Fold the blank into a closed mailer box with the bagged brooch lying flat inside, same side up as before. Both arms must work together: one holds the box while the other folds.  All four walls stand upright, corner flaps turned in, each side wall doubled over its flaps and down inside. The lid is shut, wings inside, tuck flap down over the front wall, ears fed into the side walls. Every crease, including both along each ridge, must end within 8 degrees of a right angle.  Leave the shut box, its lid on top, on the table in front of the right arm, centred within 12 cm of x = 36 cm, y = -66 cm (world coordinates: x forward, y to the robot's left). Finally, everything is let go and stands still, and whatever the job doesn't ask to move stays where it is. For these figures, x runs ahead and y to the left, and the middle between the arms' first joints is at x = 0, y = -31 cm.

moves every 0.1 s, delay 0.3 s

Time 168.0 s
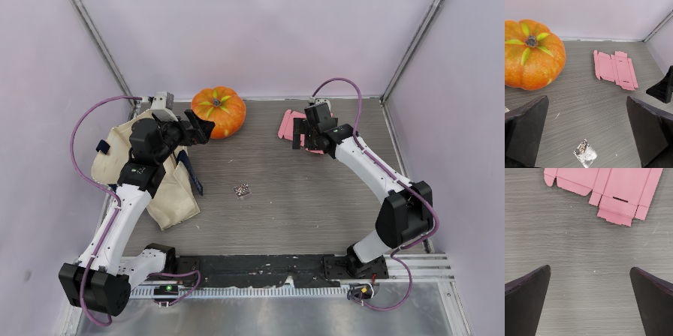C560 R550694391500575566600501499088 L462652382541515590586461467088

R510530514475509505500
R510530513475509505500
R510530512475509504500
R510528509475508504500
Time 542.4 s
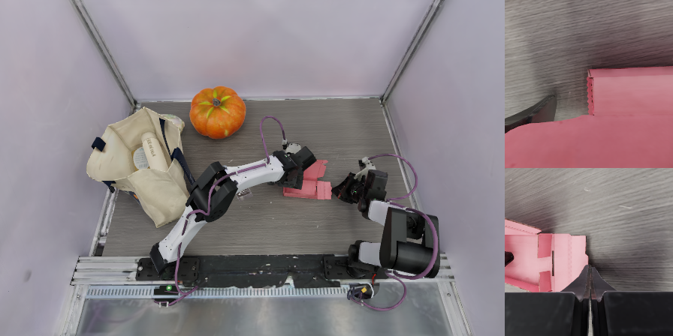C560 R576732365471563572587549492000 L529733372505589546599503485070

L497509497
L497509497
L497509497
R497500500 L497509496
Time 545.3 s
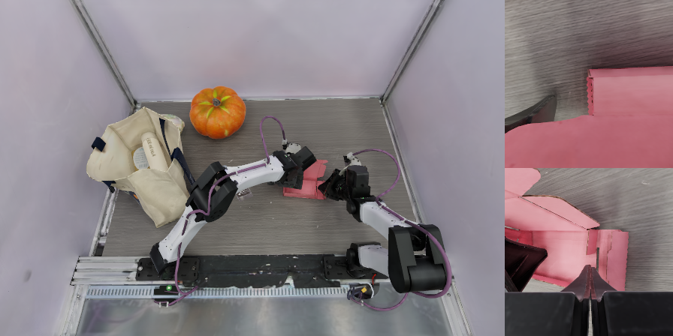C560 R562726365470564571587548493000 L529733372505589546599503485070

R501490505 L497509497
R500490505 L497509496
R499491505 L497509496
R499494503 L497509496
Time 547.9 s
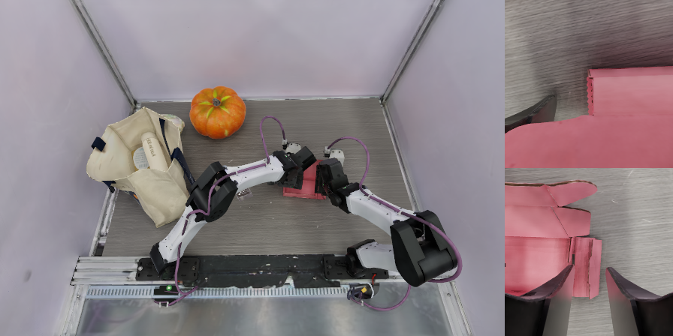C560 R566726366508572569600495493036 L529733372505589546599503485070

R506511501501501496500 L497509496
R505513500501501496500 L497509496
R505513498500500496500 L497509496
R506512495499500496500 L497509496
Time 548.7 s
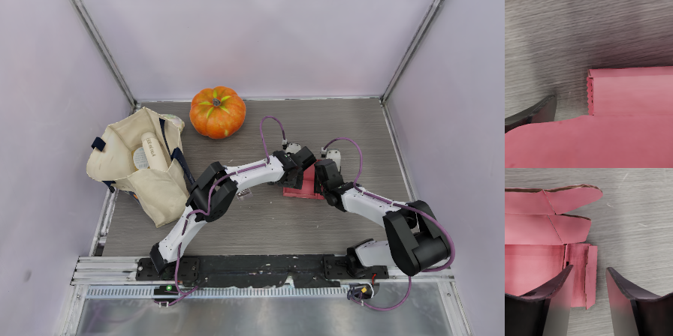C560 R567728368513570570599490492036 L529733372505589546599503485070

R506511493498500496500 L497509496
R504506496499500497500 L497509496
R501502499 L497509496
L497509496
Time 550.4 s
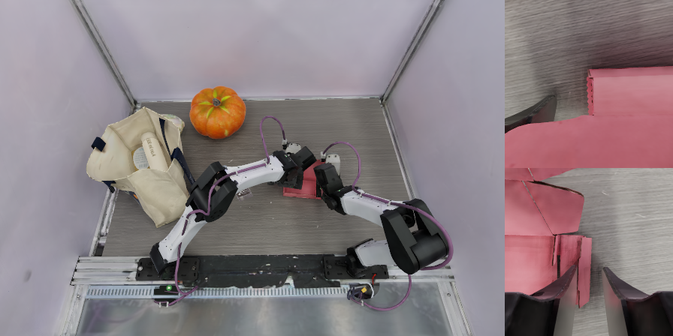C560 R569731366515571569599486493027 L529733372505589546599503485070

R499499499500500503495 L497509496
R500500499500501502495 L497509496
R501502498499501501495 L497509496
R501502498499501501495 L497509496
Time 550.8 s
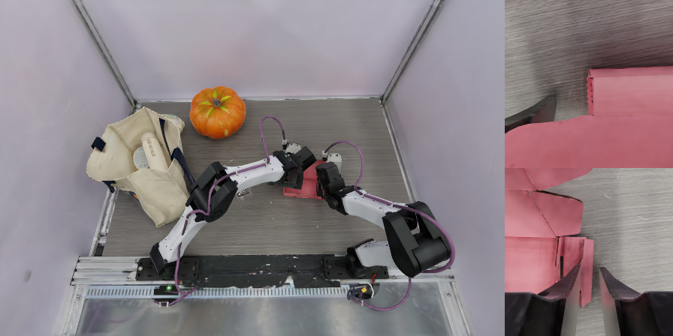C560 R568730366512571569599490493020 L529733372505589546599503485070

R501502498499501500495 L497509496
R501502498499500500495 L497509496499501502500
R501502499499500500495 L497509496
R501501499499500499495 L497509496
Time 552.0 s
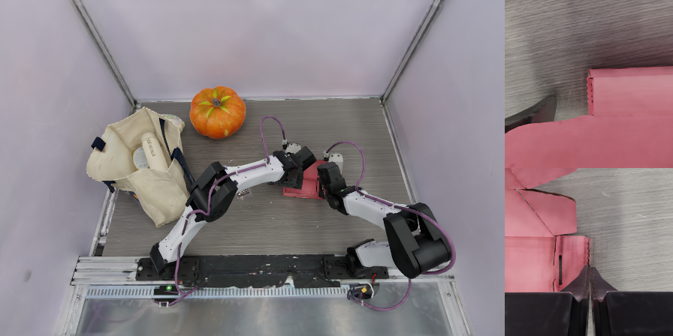C560 R569730366512571569599491491002 L529733372505589546599503485070

R496490501500499502500 L497509496499501502500
R495487501500499503500 L497509496
R493486501500499504500 L497509497
R491486501500499504500 L497509496499501502500
R490487502500499505500 L497509496
R488487502500499506500 L497509496
R486488502500499507500 L497509496
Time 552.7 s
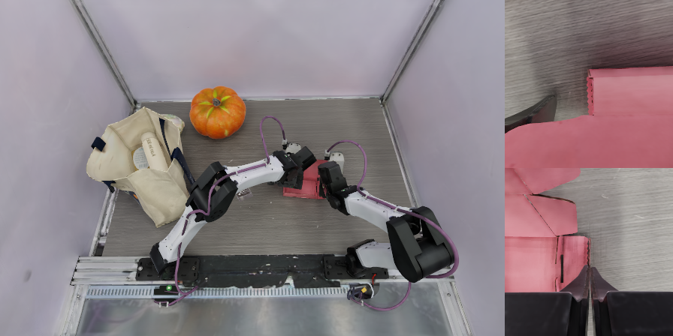C560 R568728366512571569599492491002 L529733372505589546599503485070

R485488502500499509500 L497509496
R483489502500498510500 L497509496
R481490502500498511500 L497509496
R480491502500498511500 L497509496
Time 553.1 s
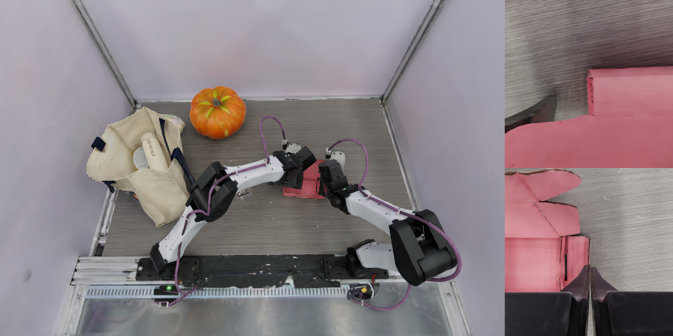C560 R568726366511571569599495490002 L529733372505589546599503485070

R483492502500498509500 L497509496
R486493502500498507500 L497509496499501502500
R487493502500497506500 L497509497
R487493502500497505500 L497509496
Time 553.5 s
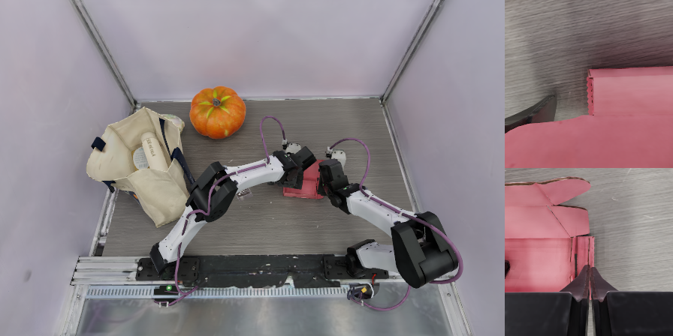C560 R565725366506572570599503489002 L529733372505589546599503485070

R488493502500497505500 L497509496
R488494502500497505500 L497509496
R488494502500497505500 L497509496499501502500
R488494502500497504500 L497509496
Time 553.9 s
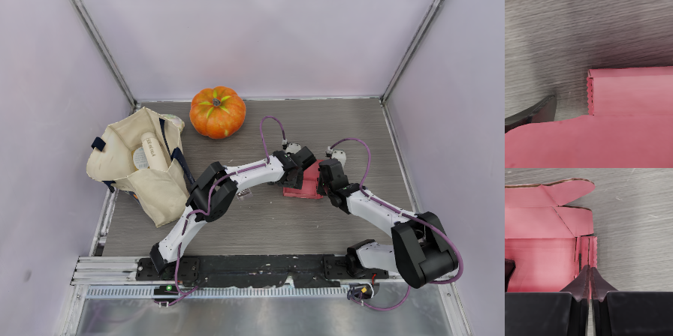C560 R564725366505572570599504489002 L529733372505589546599503485070

R488494502500497504500 L497509496499501502500
R490494502500498504500 L497509496
R493496501501498503500 L497509496499501502500
R498498501 L497509496499501502500
L497509496499501502500
L497509496
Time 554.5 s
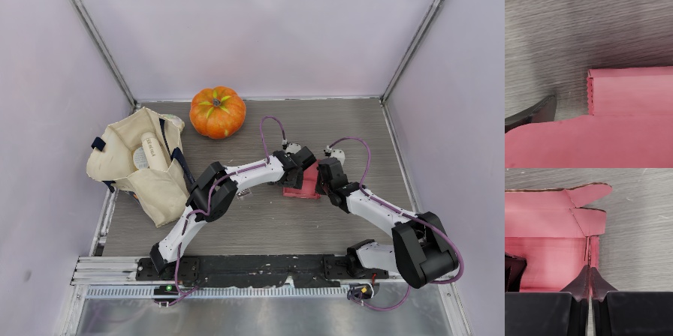C560 R561724367500572570599508491002 L529733372505589546599503485070

L497509496499501502500
L497509496
L497509496499501502500
L497509496
L497509496
L497509496
L497509496
L497509496499501502500
L497509496
R500500500 L497509496499501502500
R499500500 L497509496
R497499500500500501500 L497509496499501502500
R496500500 L497509496
R497500500 L497509496499501502500
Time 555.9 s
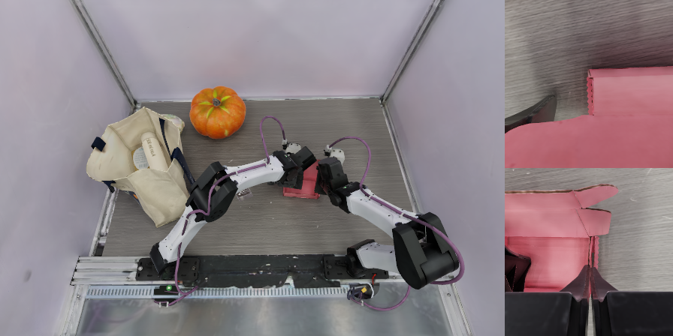C560 R561723367499572570599509492002 L529733372505589546599503485070

R498500500 L497509496499501502500
L497509496
L497509496
L497509496
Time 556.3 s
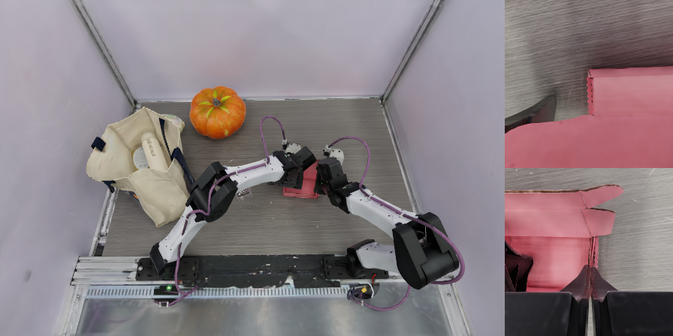C560 R560723367499571570599510492002 L529733372505589546599503485070

L497509496
L497509496
L497509496
L497509496
L497509496
L497509496
L497509496499501502500
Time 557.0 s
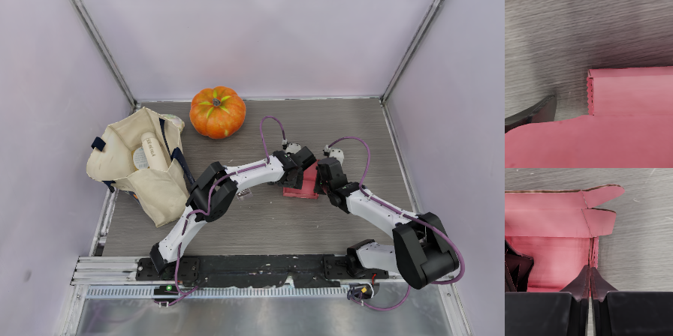C560 R560723367498571570599510492002 L529733372505589546599503485070

R500500500500500500514 L497509496
R500500500500500500514 L497509496499501502500
R500500500500500500512 L497509496
L497509496
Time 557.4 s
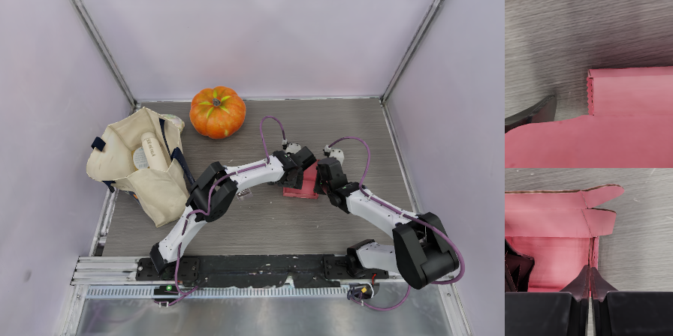C560 R560723367498571570599510492003 L529733372505589546599503485070

L497509496
L497509496
L497509496499501502500
L497509496499501502500
L497509496
L497509496
L497509496
L497509496
L497509496499501502500
L497509496499501502500
L497509496
R500496501500500501500 L497509496499501502500
R500492501500500502500 L497509496499501502500
R501488500500500504500 L497509496499501502500
R503485501501500506500 L497509496
R505487500502500507500 L497509496
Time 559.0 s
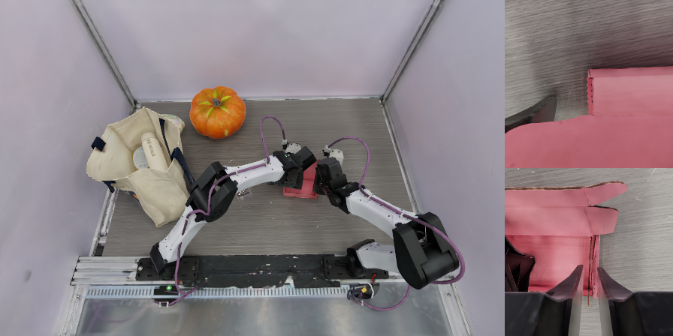C560 R559723366498572570599510493015 L529733372505589546599503485070

R506490500501500508500 L497509496499501502500
R506495498501499508500 L497509496499501502500
R505500497500498507500 L497509496
R502502495499498504500 L497509496499501502500
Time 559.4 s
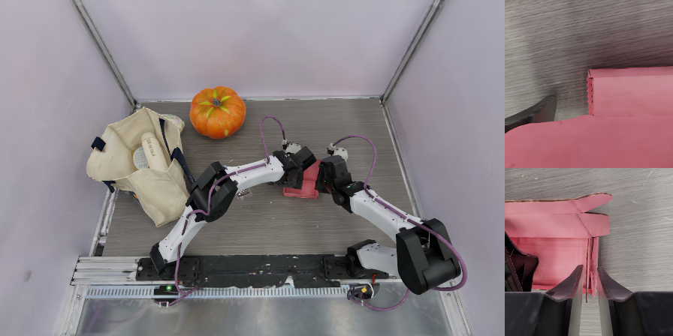C560 R561720367495571571598516491015 L529733372505589546599503485070

R500505494499497502500 L497509496
R499506493499497500500 L497509496499501502500
R500506494 L497509496
R500506494 L497509496499501502500
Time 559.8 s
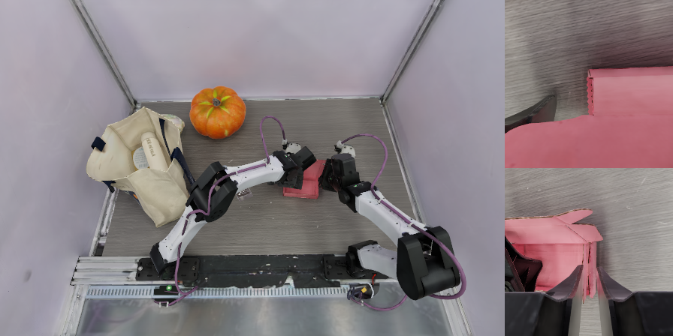C560 R563718368492569572597522489015 L529733372505589546599503485070

R501506494 L497509496
R501505495 L497509496499501502500
R501502498 L497509496499501502500
L497509496499501502500
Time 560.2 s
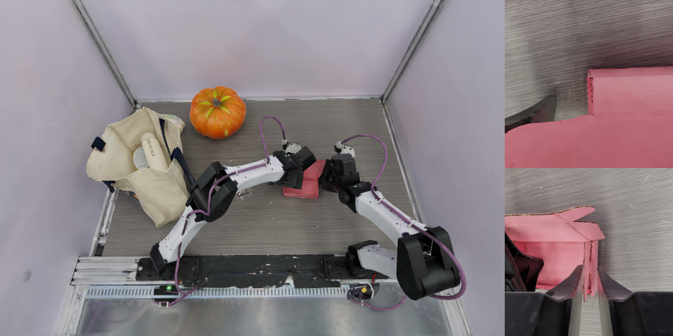C560 R563719367491570571597523490015 L529733372505589546599503485070

L497509496
L497509496
L497509496
R500503501501500503484 L497509496
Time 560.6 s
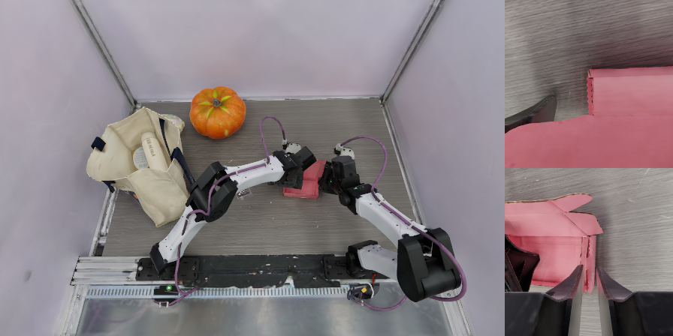C560 R563720366490571570597522492015 L529733372505589546599503485070

R501507501501500505484 L497509496
R500511500500500504491 L497509496499501502500
R499513501 L497509496
R493509503 L497509496499501502500
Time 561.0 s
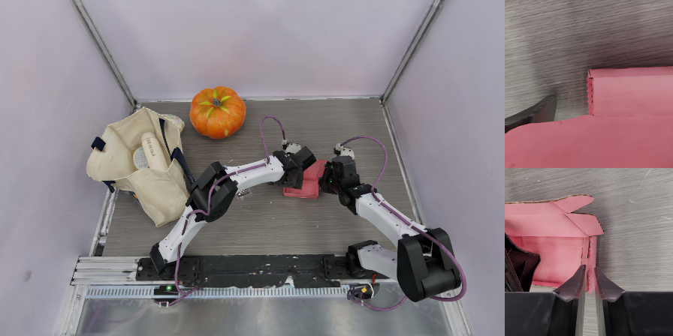C560 R563720366489570571597523492005 L529733372505589546599503485070

R491508503 L497509496
R489505503 L497509496499501502500
R488503503 L497509496499501502500
R490504503 L497509496499501502500
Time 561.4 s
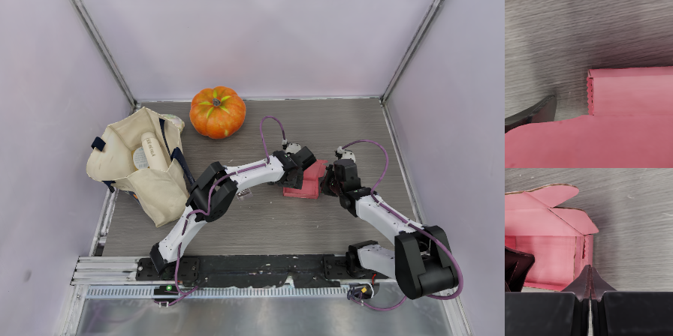C560 R563723366488570571597525492000 L529733372505589546599503485070

R491504503500503501500 L497509496499501502500
R494503503500504501500 L497509496
R495503503500504500500 L497509496499501502500
R495504503500504500500 L497509496
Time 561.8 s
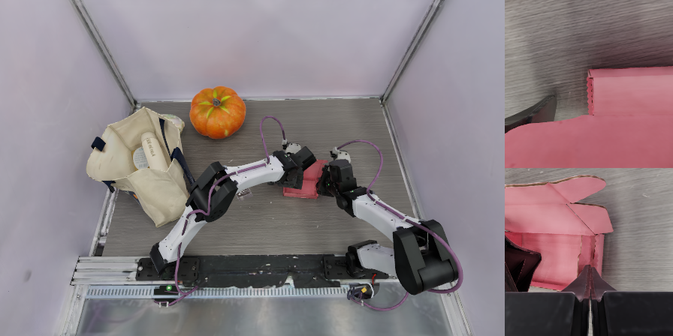C560 R559724366486570570597525495000 L529733372505589546599503485070

R496505502500503500500 L497509496499501502500
R496506502500503500500 L497509496499501502500
R498506502500503500500 L497509496
R500508501499503500500 L497509496499501502500
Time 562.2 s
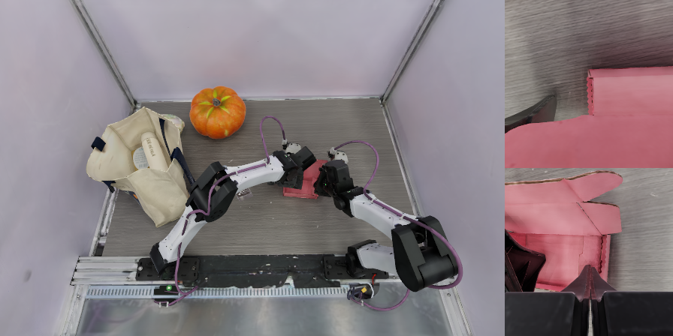C560 R557725366486569571596526494000 L529733372505589546599503485070

R500507501499503500500 L497509496499501502500
R501506500499503500500 L497509496
R501504500499503500500 L497509496
R501504500499503500500 L497509496499501502500
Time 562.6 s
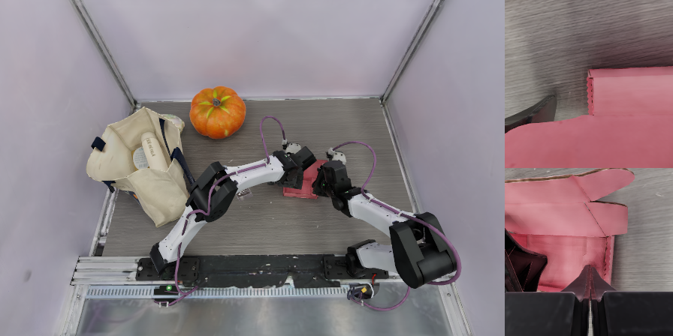C560 R557726367486569571596526494000 L529733372505589546599503485070

R501504500499503500500 L497509496499501502500
R501504500499503499500 L497509496
R501503500 L497509496
R501502500 L497509496499501502500
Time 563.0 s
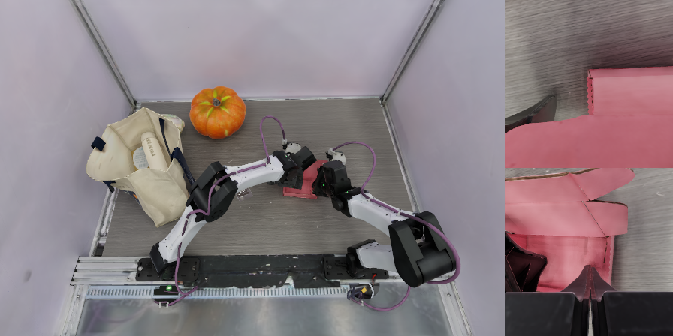C560 R557726367486569571596526494000 L529733372505589546599503485070

L497509496
L497509496499501502500
L497509496
L497509496
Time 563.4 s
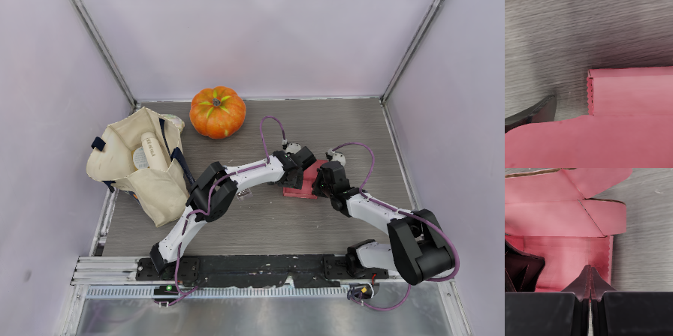C560 R557727367488569571596526492000 L529733372505589546599503485070

L497509496
L497509496499501502500
R500502500 L497509496499501502500
R500504500500499498500 L497509496499501502500
R499505500 L497509496499501502500
R499504500 L497509496499501502500
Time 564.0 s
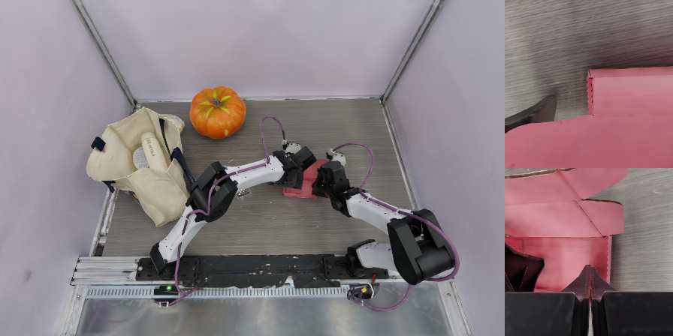C560 R557727367488569571596525491000 L529733372505589546599503485070

R499503501501499498500 L497509496
R500502501 L497509496
R500502501 L497509496
L497509496499501502500
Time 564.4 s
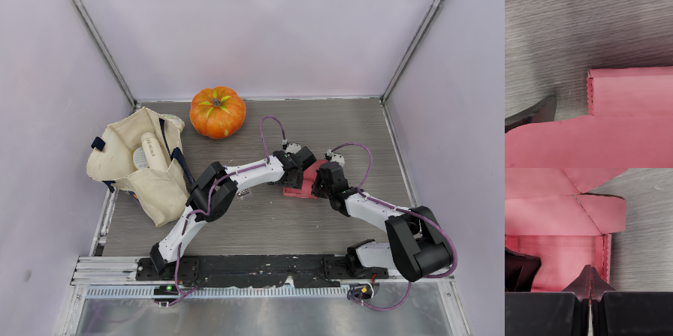C560 R557729367489570570597524491000 L529733372505589546599503485070

L497509496
L497509496
L497509496
L497509496499501502500
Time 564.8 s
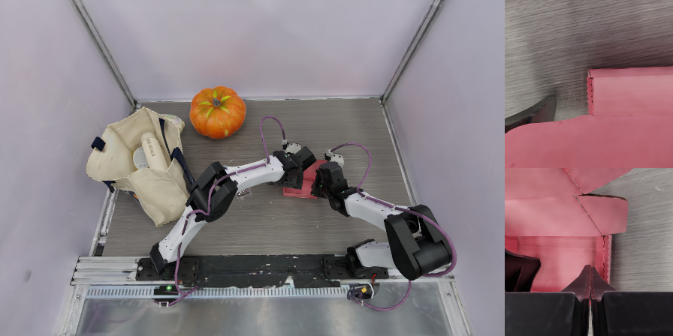C560 R557729367489570570597523491000 L529733372505589546599503485070

L497509496499501502500
L497509496499501502500
L497509496499501502500
L497509496
R500498499 L497509496499501502500
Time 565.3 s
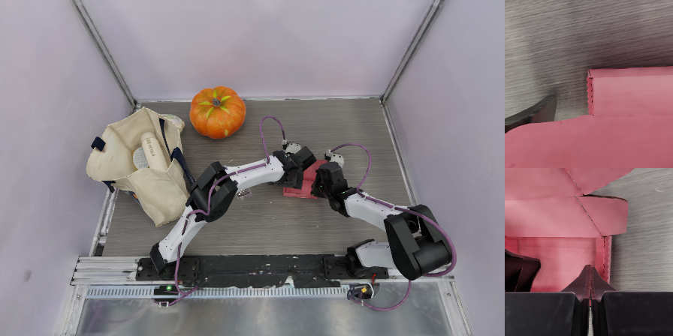C560 R557729367489570571597523492000 L529733372505589546599503485070

R499495499499500501500 L497509496499501502500
R500491499 L497509496499501502500
R500486500 L497509496499501502500
R502482500501501499500 L497509496499501502500
R504479501502501498500 L497509496499501502500
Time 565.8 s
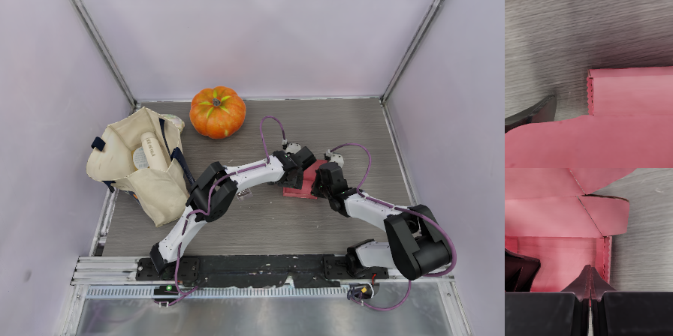C560 R557729367489570571597523492000 L529733372505589546599503485070

R503481504503501498500 L497509496499501502500
R502484505 L497509496499501502500
R500487505 L497509496
R499488505 L497509496499501502500
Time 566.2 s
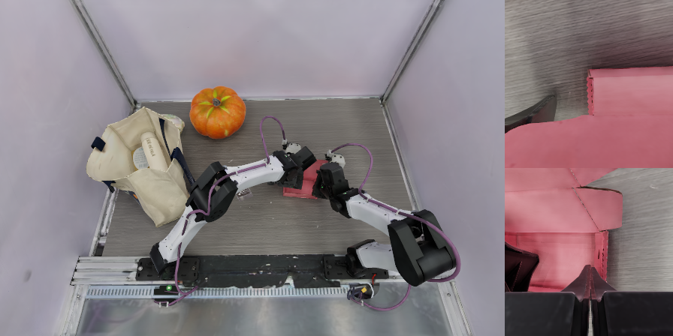C560 R558727366491570571597522492000 L529733372505589546599503485070

R499488505 L497509496499501502500
R498488505 L497509496499501502500
R498489505 L497509496
R499492503 L497509496499501502500
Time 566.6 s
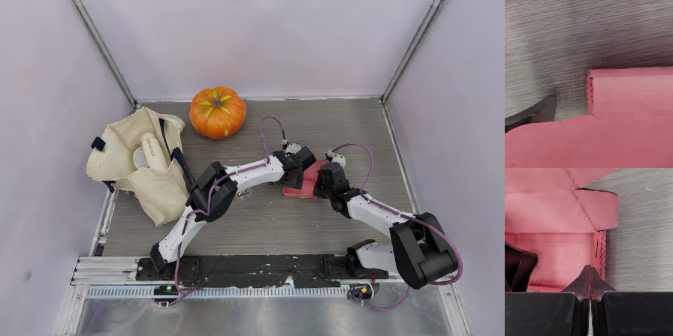C560 R558727366492570571598520491000 L529733372505589546599503485070

R500497501 L497509496499501502500
L497509496499501502500
L497509496499501502500
L497509496499501502500
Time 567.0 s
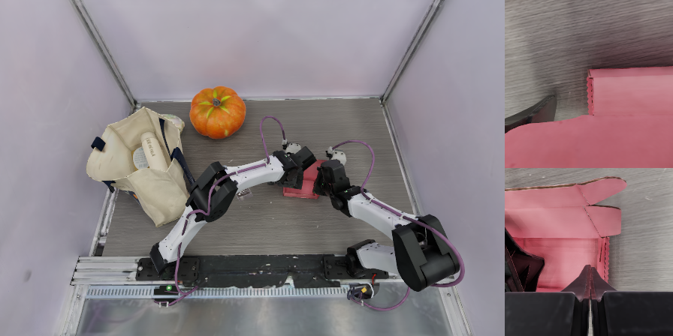C560 R558724367491569572597521492000 L529733372505589546599503485070

L497509496499501502500
L497509496499501502500
R502499500501500495538 L497509496499501502500
R505499500503501490538 L497509496499501502500
R507500500503501486532 L497509496
R508502500503501485500 L497509496499501502500
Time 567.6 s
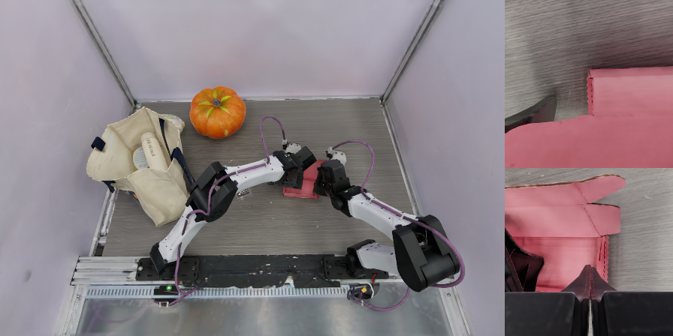C560 R558724367492569572598520492003 L529733372505589546599503485070

R509508500503502487500 L497509496499501502500
R508514500503502490500 L497509496499501502500
R506514500502502493500 L497509496499501502500
R505515500502501495500 L497509496499501502500
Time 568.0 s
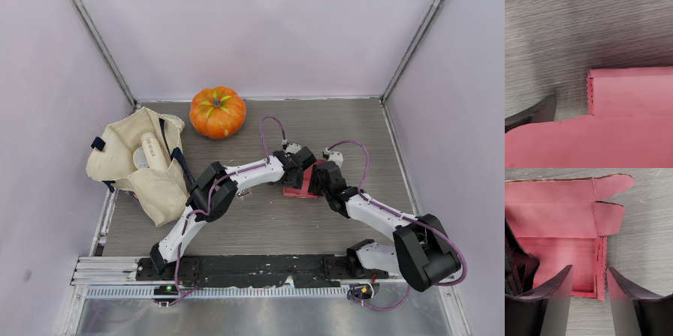C560 R558723367498567574599511493038 L529733372505589546599503485070

R505516498501501496500 L497509496499501502500
R505518497500501496500 L497509496499501502500
R504519495500500496500 L497509496499501502500
R504518495500500497500 L497509496499501502500
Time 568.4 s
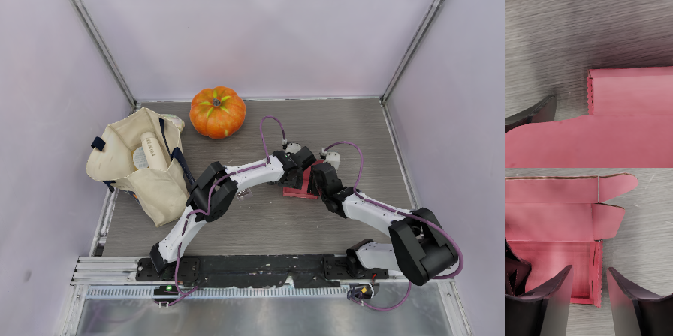C560 R559725368503566575600505492038 L529733372505589546599503485070

R504517495 L497509496499501502500
R504516496 L497509496499501502500
R503513496 L497509496499501502500
R504512495 L497509496499501502500
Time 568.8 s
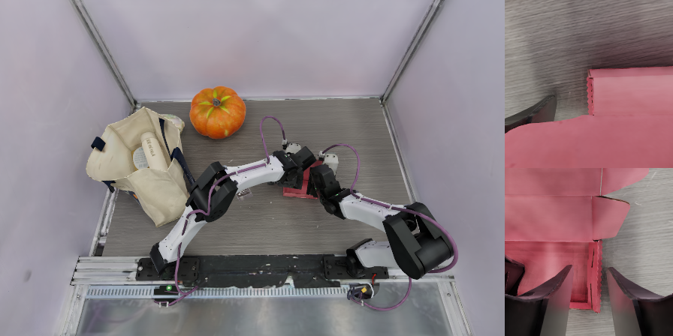C560 R559728368504565576600503492038 L529733372505589546599503485070

R504510495 L497509496499501502500
R504510494 L497509496499501502500
R505510493498500497500 L497509496499501502500
R505511493498500497500 L497509496
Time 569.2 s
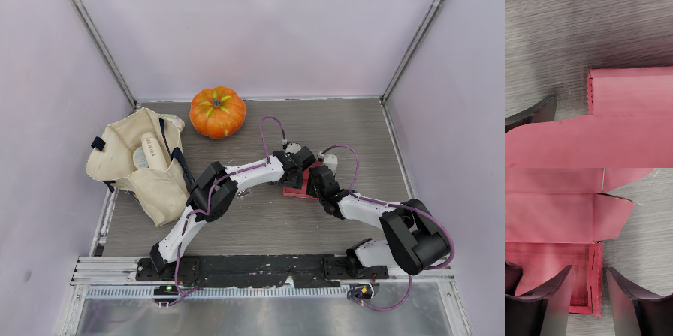C560 R559729368504565576600503492038 L529733372505589546599503485070

R504510493498500497500 L497509496499501502500
R503506496 L497509496499501502500
R501502499 L497509496499501502500
L497509496499501502500
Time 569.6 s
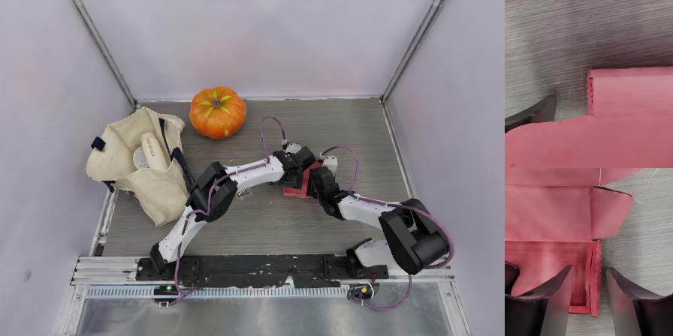C560 R560731367505565576600502492038 L529733372505589546599503485070

L497509496499501502500
L497509496499501502500
L497509496
L497509496499501502500
